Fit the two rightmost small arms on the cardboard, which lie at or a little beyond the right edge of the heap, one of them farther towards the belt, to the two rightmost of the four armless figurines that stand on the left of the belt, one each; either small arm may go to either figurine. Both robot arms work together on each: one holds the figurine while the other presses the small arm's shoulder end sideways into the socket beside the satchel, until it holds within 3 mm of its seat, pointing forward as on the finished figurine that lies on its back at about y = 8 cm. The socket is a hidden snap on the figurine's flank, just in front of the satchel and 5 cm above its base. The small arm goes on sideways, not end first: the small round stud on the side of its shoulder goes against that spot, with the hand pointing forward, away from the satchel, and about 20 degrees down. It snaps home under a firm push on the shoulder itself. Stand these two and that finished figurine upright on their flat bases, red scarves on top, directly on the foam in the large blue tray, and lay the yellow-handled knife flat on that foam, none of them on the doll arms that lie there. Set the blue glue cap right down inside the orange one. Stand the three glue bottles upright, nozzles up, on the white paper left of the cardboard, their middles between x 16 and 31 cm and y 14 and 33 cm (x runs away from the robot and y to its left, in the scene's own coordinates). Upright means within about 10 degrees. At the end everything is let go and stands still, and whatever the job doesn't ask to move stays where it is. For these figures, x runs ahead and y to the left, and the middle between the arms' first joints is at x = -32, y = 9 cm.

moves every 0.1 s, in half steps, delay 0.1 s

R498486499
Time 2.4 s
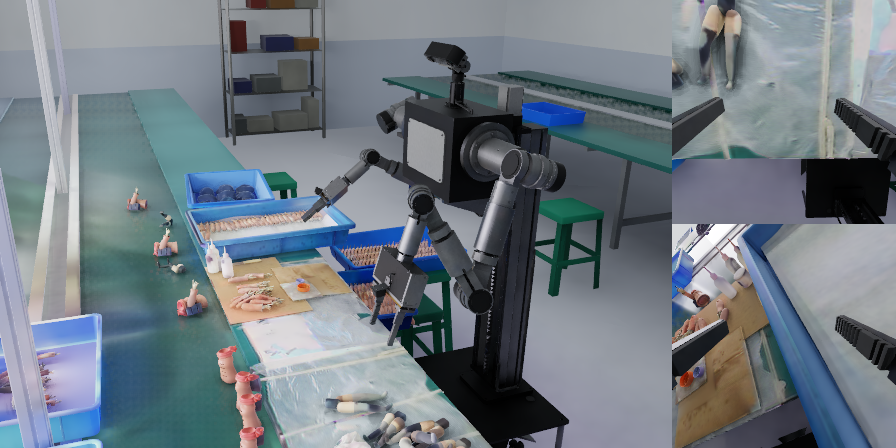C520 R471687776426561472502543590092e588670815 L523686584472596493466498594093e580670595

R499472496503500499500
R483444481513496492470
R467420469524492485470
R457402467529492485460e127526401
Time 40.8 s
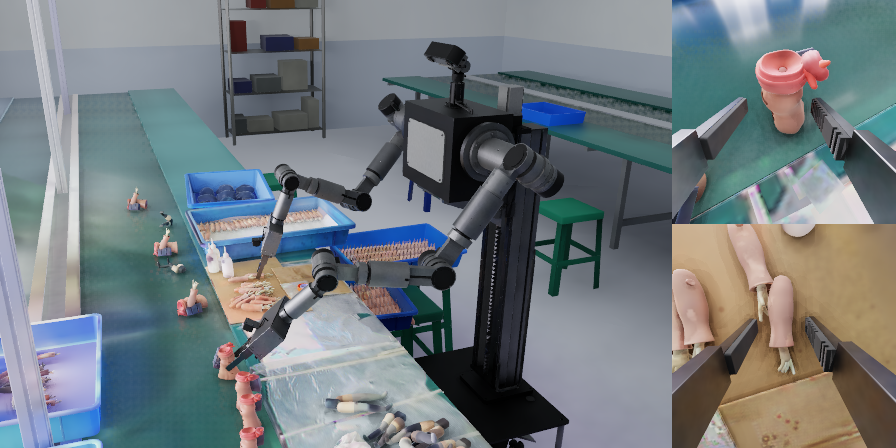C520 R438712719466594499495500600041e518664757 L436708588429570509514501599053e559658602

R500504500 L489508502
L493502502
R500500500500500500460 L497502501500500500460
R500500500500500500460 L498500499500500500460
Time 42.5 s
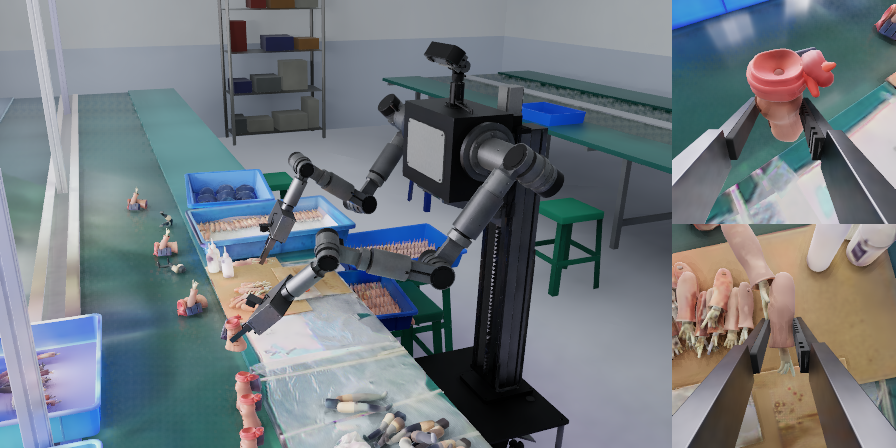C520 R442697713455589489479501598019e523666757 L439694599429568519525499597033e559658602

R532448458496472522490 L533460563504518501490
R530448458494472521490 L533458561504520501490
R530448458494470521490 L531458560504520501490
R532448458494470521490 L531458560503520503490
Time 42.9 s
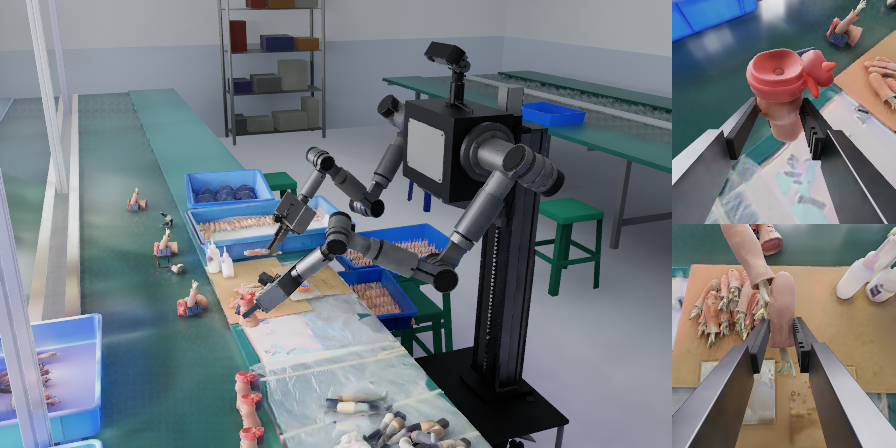C520 R449686703445580475458500591019e529670759 L446685612432567531538497592033e561660603

R532446458494470521490 L533458561503518503490
R531446456494470521490 L533458563504518501490
R531446456496470522490 L531458560504520501490
R532446458496472522490 L533458561504520501490
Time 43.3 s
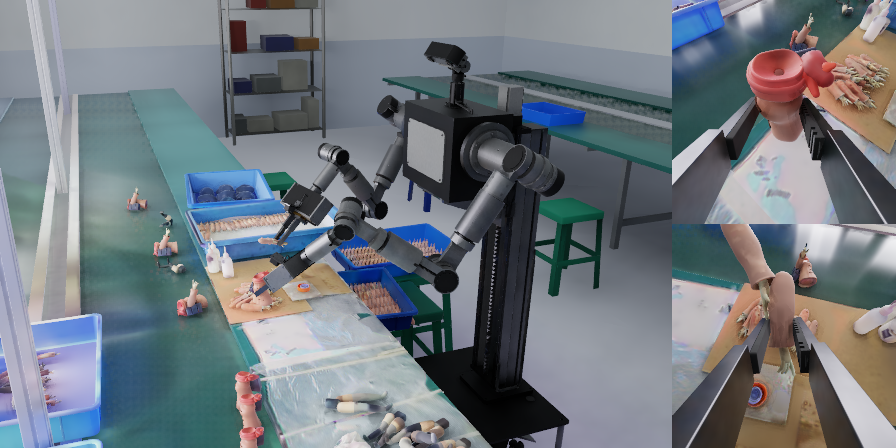C520 R456674694441569459439495579019e531672762 L453677624436565541551495586033e561661604

R532448458494472521490 L533456561504518501490
R518470475494470521490 L523474547503518503490
R505492493494470521490 L514492531503520503490
R499502502494472521490 L513500524502520501490
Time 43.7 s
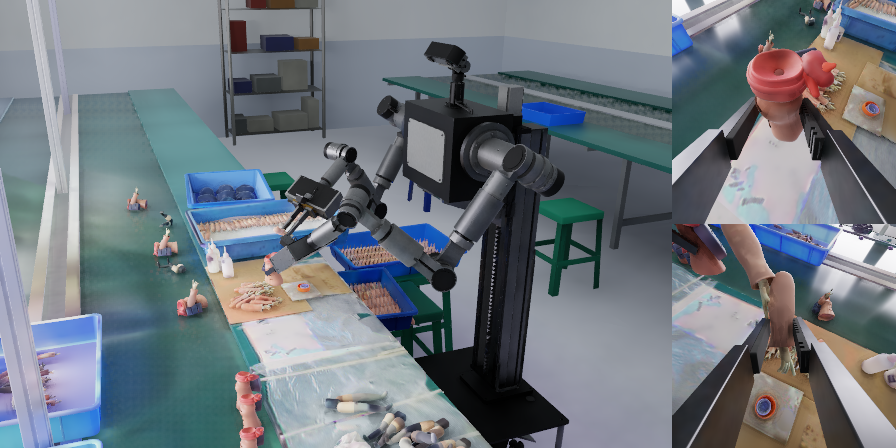C520 R461666687441558443424486564019e531675768 L459670636442563552563494577033e560660605

R499502502496472522490 L513500524502518501490
R499502502496470522490 L514498526504518501490
R499500502494470521490 L515498524504520501490
R499500502494472521490 L513498524504520501490
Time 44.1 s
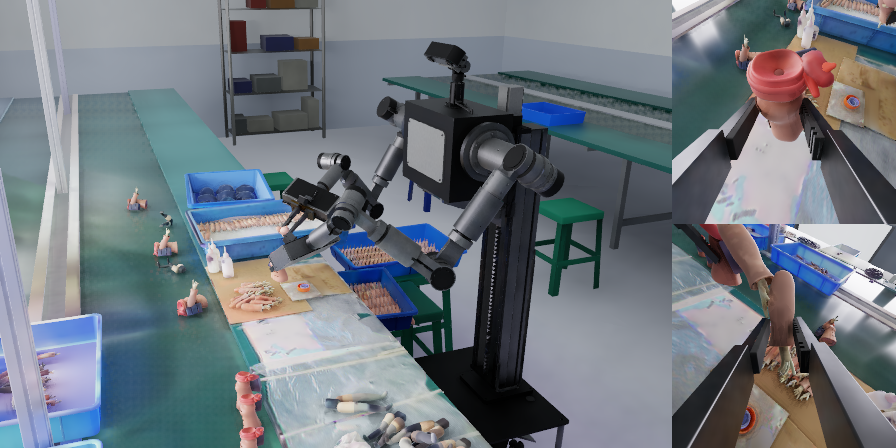C520 R461665687447545428415475547019e529679784 L462670641450561561574493567033e559659603

R500502500494472521490 L513498524504518501490
R499502502496472522490 L513500524503518503490
R499502502496472522490 L512500526503518503490
R499500502494470521490 L514498526504518501490
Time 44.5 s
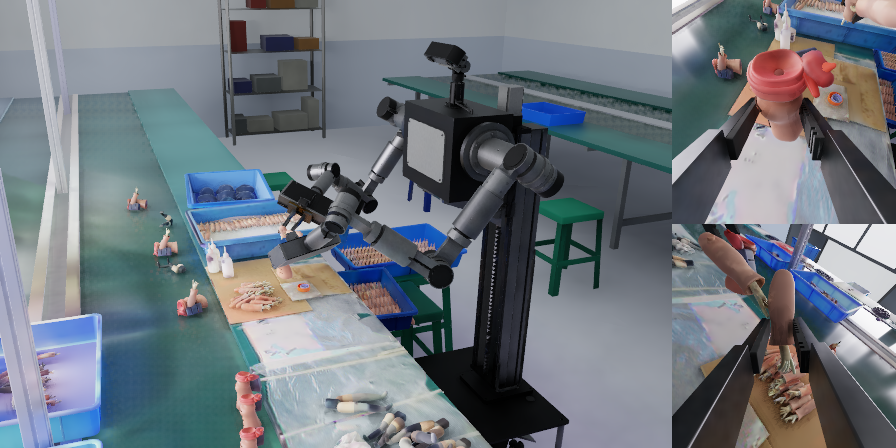C520 R461665686457534417412462529019e525678801 L464670646458559569582493556033e558657602

R499500502495470519490 L515498524504520501490
R499500502495472519490 L515498524504520501490
R499498502494472521490 L513498524504518501490
R499498502494472521490 L513498524504518501490
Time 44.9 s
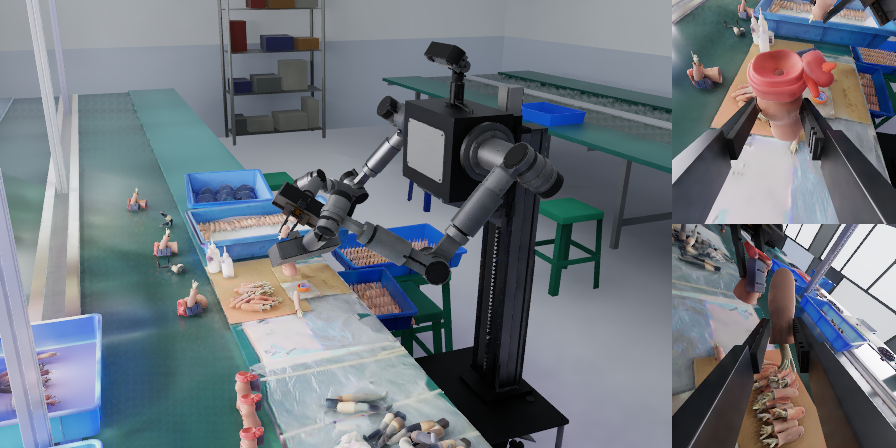C520 R461665686472525407415448511019e518674812 L467670651467557576590493544033e555654601

R497498501495472519490 L514498526504520501490
R500498500493472519490 L514498526504520501490
R502498501493470519490 L513496524504518501490
R503500499495470519490 L513496524503518503490
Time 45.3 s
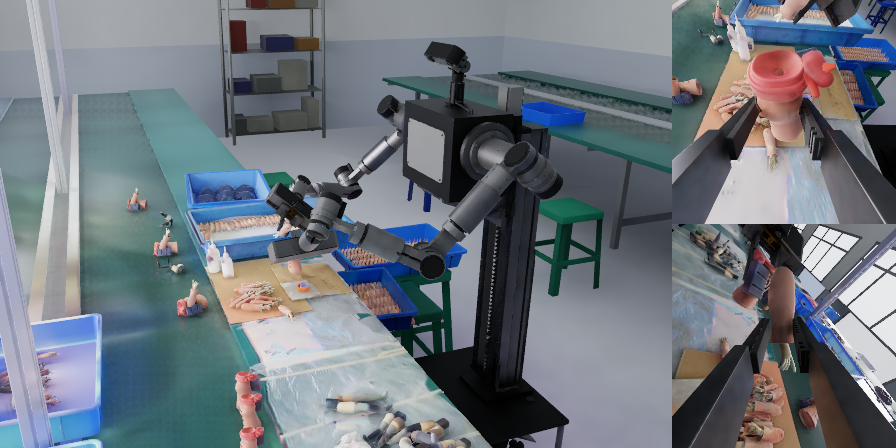C520 R460665687488518402424435497019e512671815 L470670656478554581595493531033e552651601

R503496499495472519490 L513498524503518503490
R500496500496484511490 L507498515502510501490
R500498500497486509490 L506498513502510501490
R503500499497480514490 L509500516502514501490
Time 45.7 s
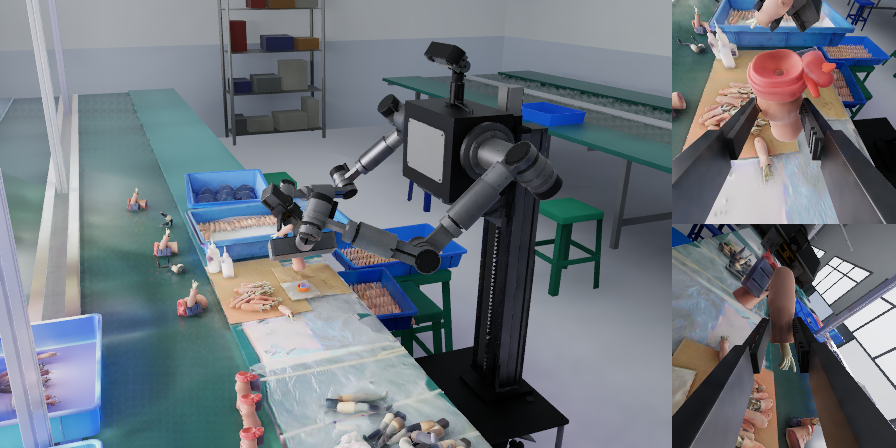C520 R460665687503515401434426487019e508670810 L472670660486552584598494520033e550647602

R501498498497482514490 L509498516502512501490
R512484485496478516490 L513484524504514501490
R525474471495472519490 L519474535504518501490
R523472472494470521490 L516474531503518503490
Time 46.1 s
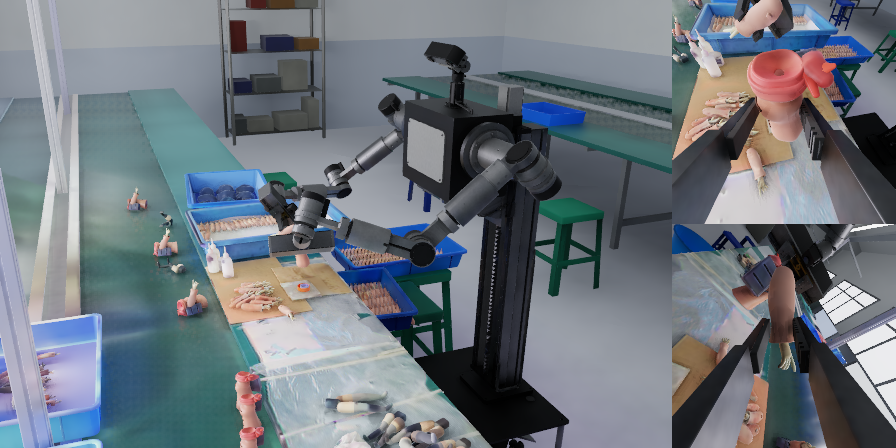C520 R462663685517514402446418479019e502667804 L475668664494551586599494510033e546643603

R518480481494470521490 L511480521503518503490
R508488490495482513490 L505488510502512501490
R501496496 L501494504
hold
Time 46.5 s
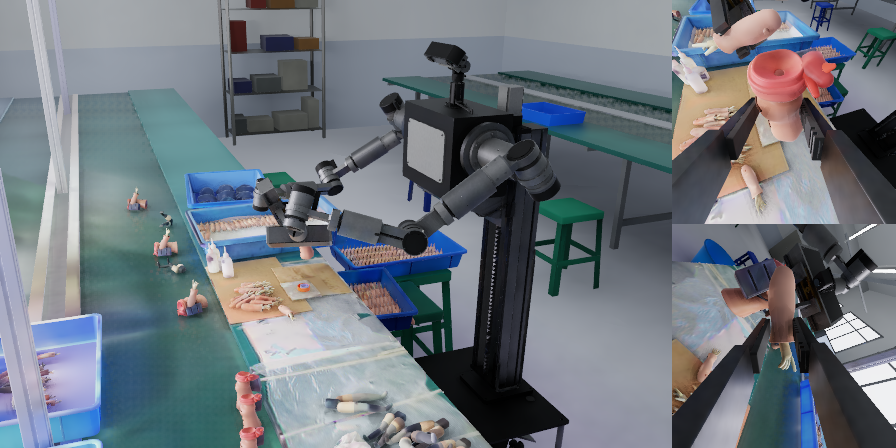C520 R465659681531514406460412474019e496662796 L477665668503549587600496499033e543638605

hold
hold
R504502495500504500490
R508502490499506502490
R509504488497508501490
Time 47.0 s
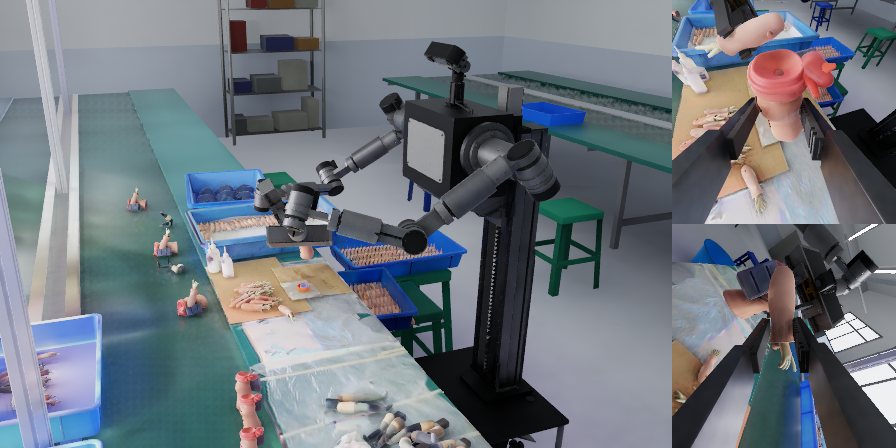C520 R466660680530513406460412475019e497663796 L477665668503549587600496499033e543637605

R509504488497508501490
R510508489500506500490
R509506488499506502490
R505506487498504499490
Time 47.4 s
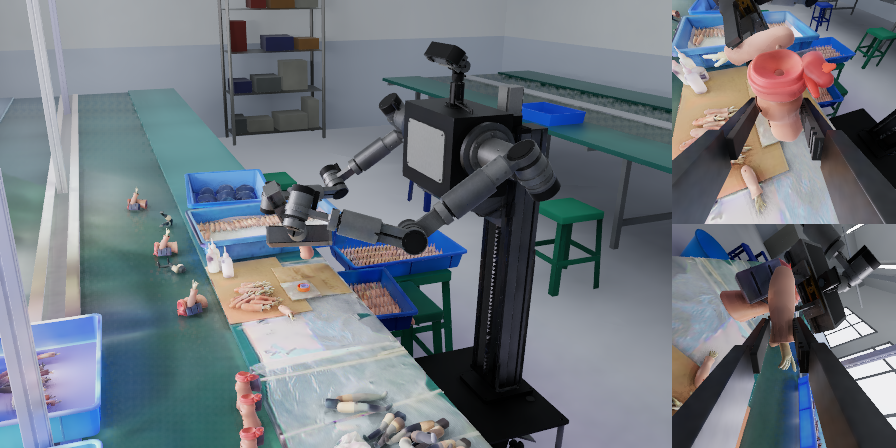C520 R468661678525513404460411478019e500666797 L477665668503549587600496499033e543637605

R503508486
R502506488500496506490
R500504489500492513490
R501506492500504494490
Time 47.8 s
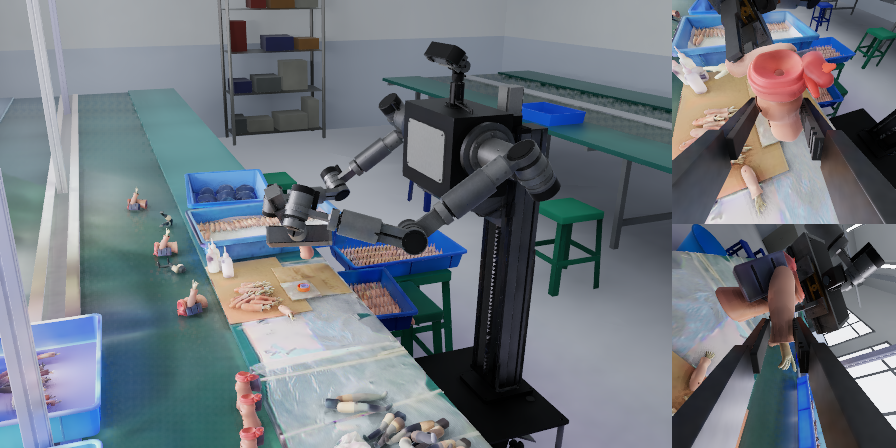C520 R468662675525513404462410479019e501667796 L477665668503549587600496499033e543637605

R504510495503516475490
R502508494501502496490
R498500489498486523490
R500502489499498504490
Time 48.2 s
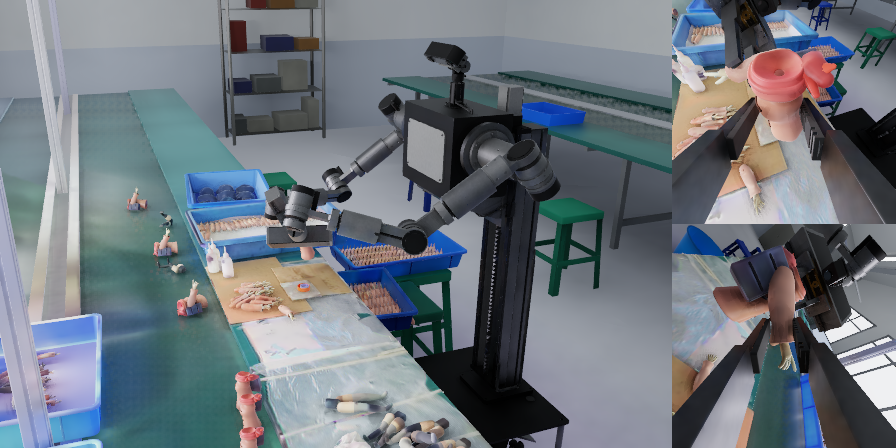C520 R469663674524512404459411479019e503668795 L477666668503549587600495499033e543637605

R506508496501514479490
R505508493500502494490
R498504489500488517490
R495498490500490519490
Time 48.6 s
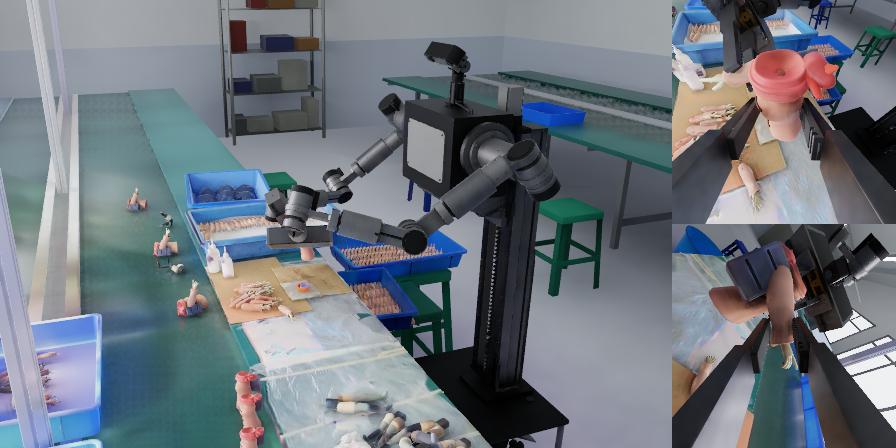C520 R469664673524512404459411479019e503668793 L478666667504550586600495499033e543637605

R500502494500500500490
R504508495500506487490
R503508497501506492490
R502506494
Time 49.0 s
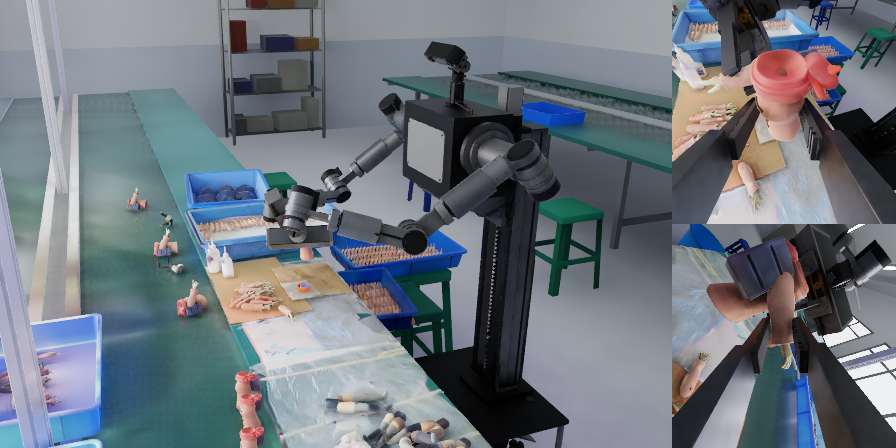C520 R468664671524512404462410480019e502667791 L478666667503550587600493500032e543637605

R500506494
R503506492
R503506492
R500500500500500500490
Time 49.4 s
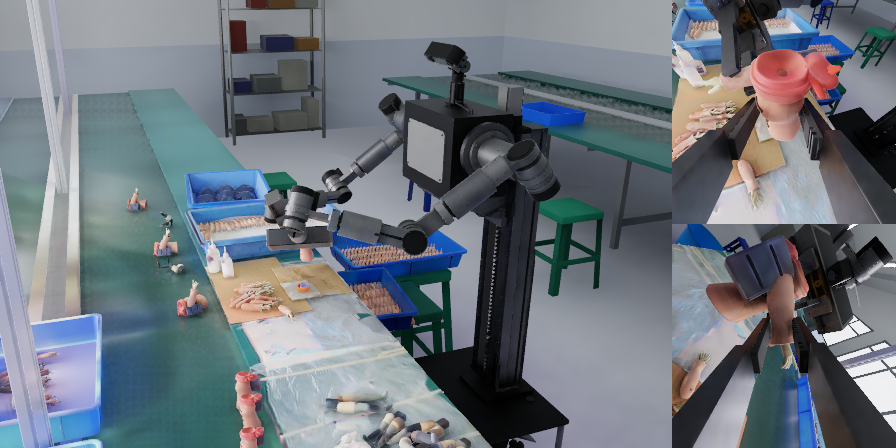C520 R468665670523512403461410480019e503667791 L478667666503551586600493500032e543637605

R500500500 L501496504
L501496504
L501496503
L501496503
R501498504 L501496504
R500494511 L501496504
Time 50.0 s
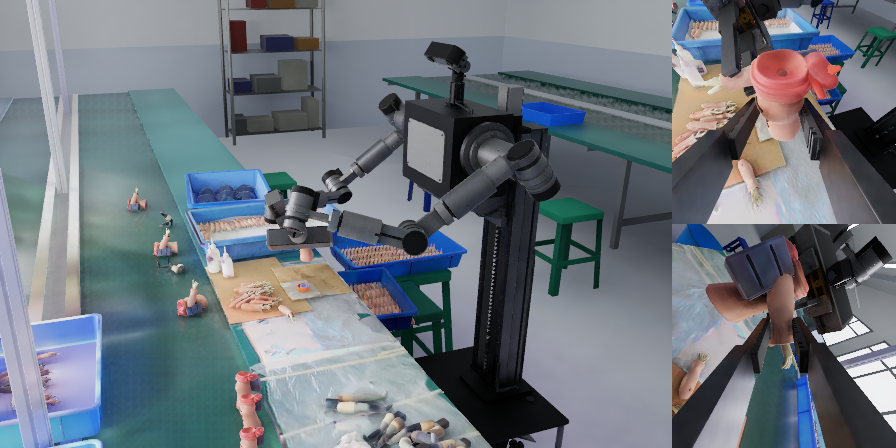C520 R468664670523511403461410480019e503667791 L477667667503550586600493500032e543638605

R500494513 L499496504
R498496512
R500498506501500498517
R499500502501500498517
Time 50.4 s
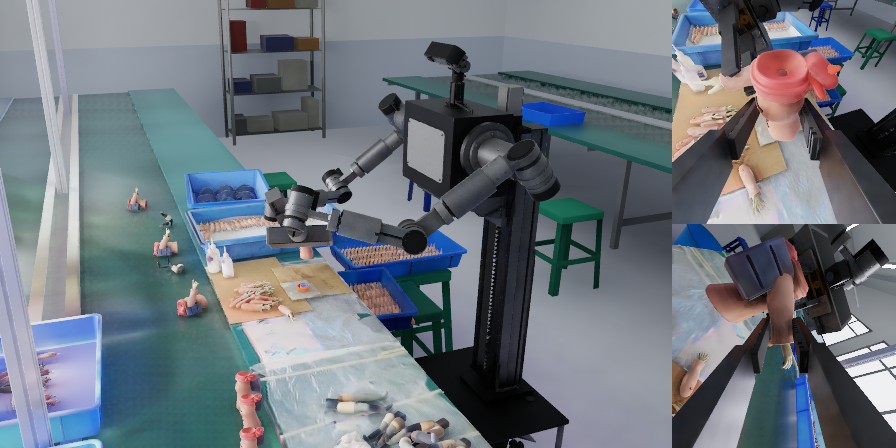C520 R468663672523511403461410480020e503668792 L477665668503549587600495499032e543637605

R500500500500500500512
hold
hold
hold
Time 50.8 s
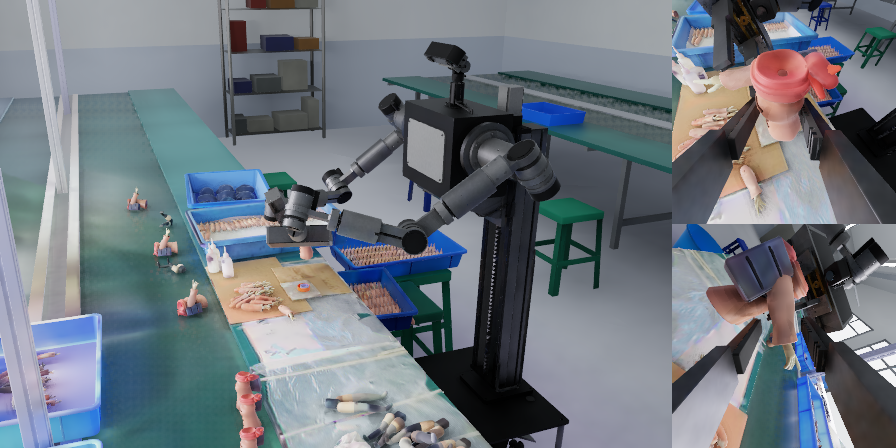C520 R468663672523511403460411480034e503668792 L477665668503549587600496499032e543637605

R498500506
R497498509
R496498516
R496496522
R495496526
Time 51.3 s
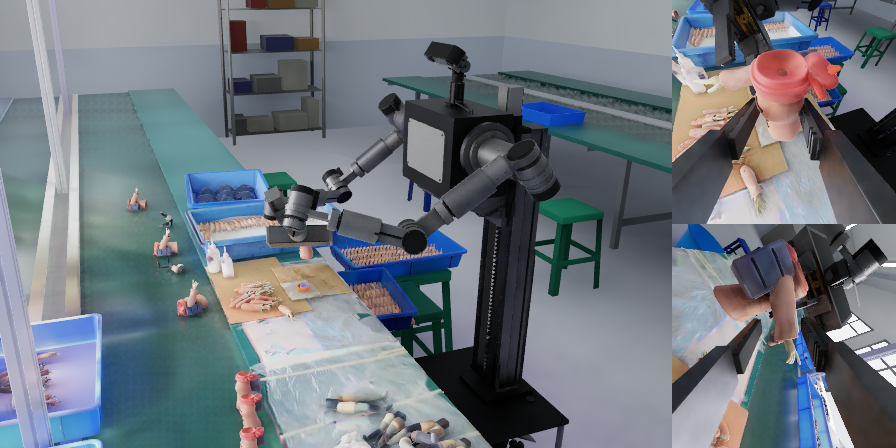C520 R468663674523512403461410480034e503668794 L477665668503549587600496499032e543637605

R493496525
R493496525
R494496523
R494492521506504496500
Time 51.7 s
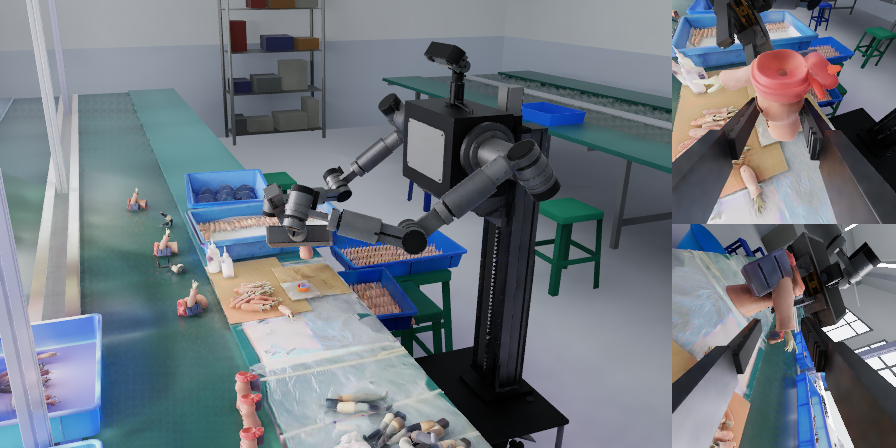C520 R467662680523512403461410480034e503668797 L477665668503549587600496499032e543637605

R495488519512506491500
R494480517519510488500
R493474514525512484500
R491472512528514482500
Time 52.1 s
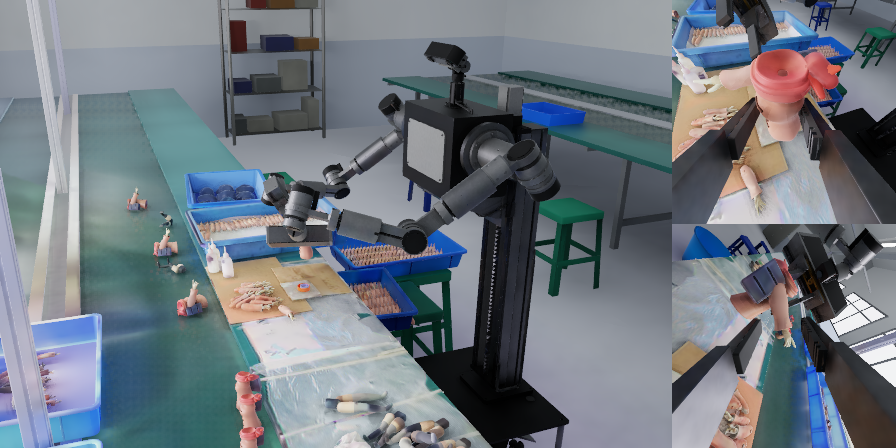C520 R467659684520520404451417472034e501666802 L477665668503549587600496499032e543637605

R493470512528514482500
R493470512527514484532
R493472512527512484532
R495476509519508490522
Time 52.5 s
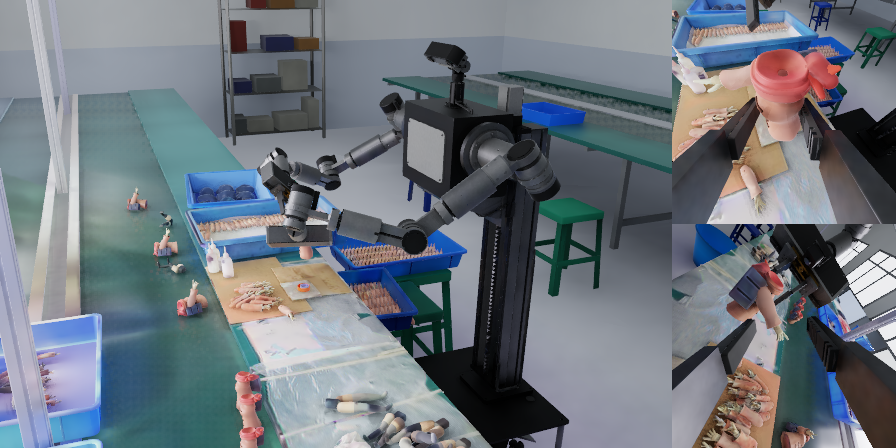C520 R465653686514537408437432463050e493659804 L477665668503549587600496499032e543637605

R496484505511506493509
R499494502506504496500
hold
hold
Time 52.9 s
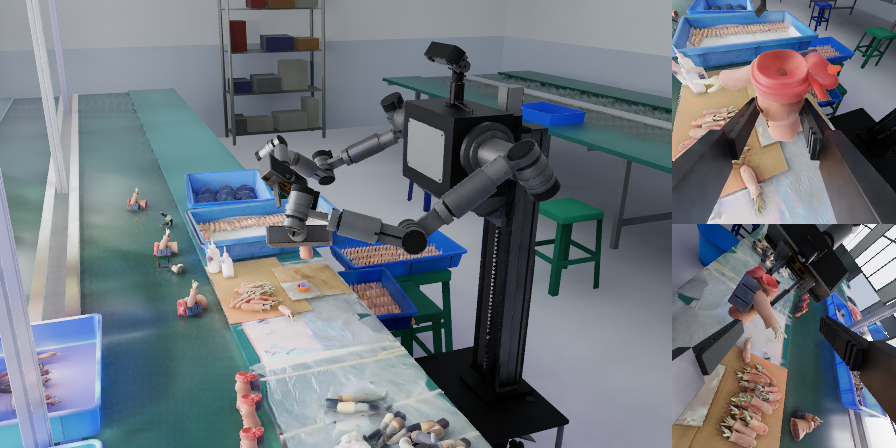C520 R464650687513543411432438461066e489655804 L477665668503549587600496499032e543638605

hold
L518546479490504503490e514522490
L562644435471516509490e542558466
L605710404459528508490e566582454
L599670419467524503490e559566462
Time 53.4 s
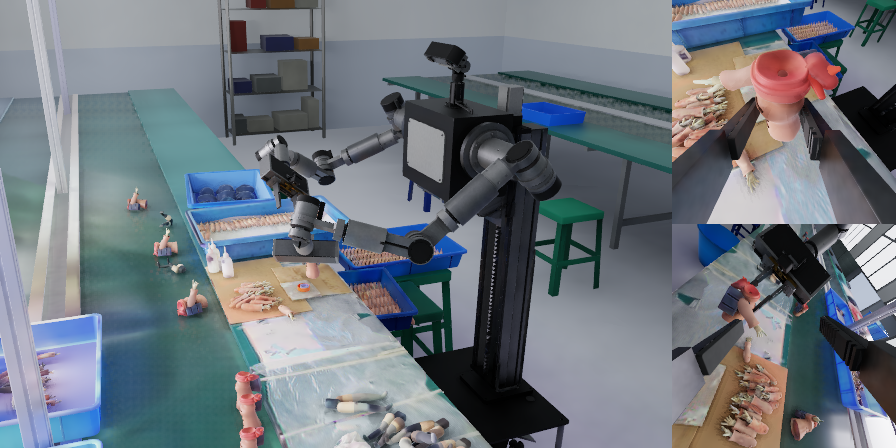C520 R464650687513543411432438461066e489655804 L485684660507561579600500491032e547643602

L549574465485512501490e530530483
L511516493
hold
hold
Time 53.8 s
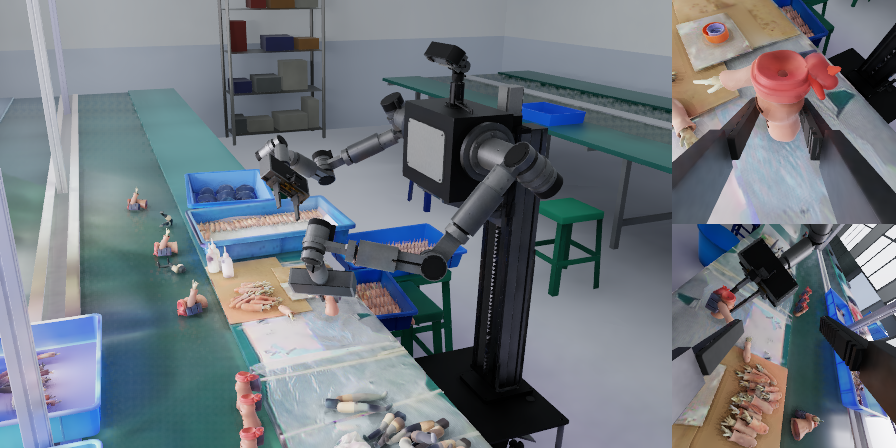C520 R464650687513543411432438461066e489655804 L495700652513569571598499483032e554651597

hold
L500504500
L500508500
L500516500
L500522500
L500522500
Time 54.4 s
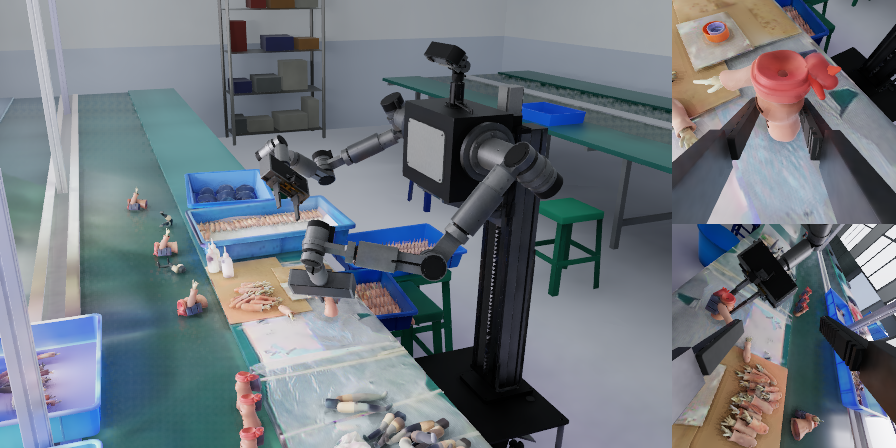C520 R464650687513543411432438461066e489655804 L495701652513569571598500482032e554651598

L500520500
L500514500
L499508502
L500502500501498498520
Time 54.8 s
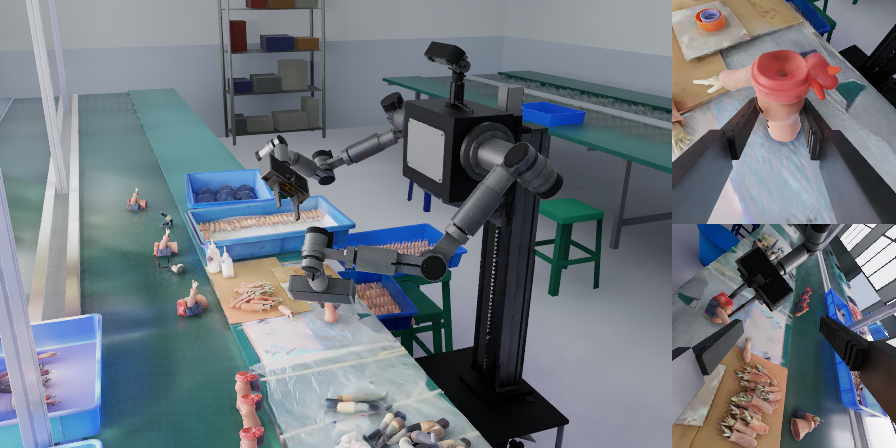C520 R464650687513543411432438461066e489655804 L495705652513569571598500482032e554651598

L500500500501498498520
L500500500500500500516
hold
hold
